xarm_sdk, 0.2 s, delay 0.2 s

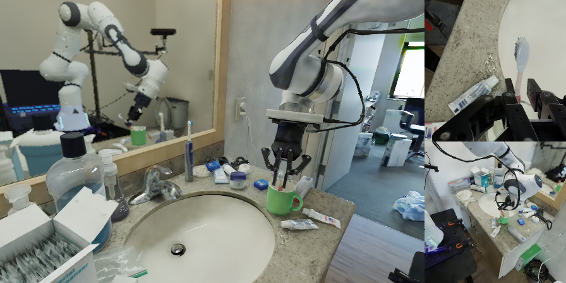R 490 -53 116, -22 53 -82, 93 36 -2, 23. Camera 239 441 409, 68 -65 -33, -68 -73 4
arm.set_servo_cartesian([489.7, -52.8, 115.7, -178.7, -35.2, 110.4])
arm.set_gripper_position(222)

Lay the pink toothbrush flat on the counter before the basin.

arm.set_servo_cartesian([485.3, -50.6, 116.3, -179.8, -35.4, 111.8])
arm.set_gripper_position(1)
